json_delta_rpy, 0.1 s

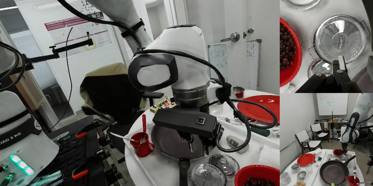R 455 -221 157, -2 -1 -100, -41 91 0, 29. Camera 244 -473 498, 30 89 -35, 87 -40 -28

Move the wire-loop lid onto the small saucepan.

{"arm": {"position": {"x": 0.1, "y": -0.1, "z": -2.7}}}
